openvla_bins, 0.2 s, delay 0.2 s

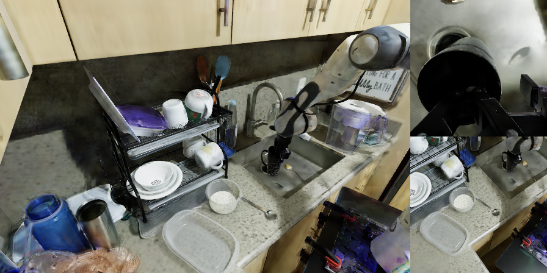R 402 117 1078, 1 84 54, 11 54 -83, 43. Camera 659, -1 -85 -52

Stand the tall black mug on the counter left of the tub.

128 128 128 128 128 128 4
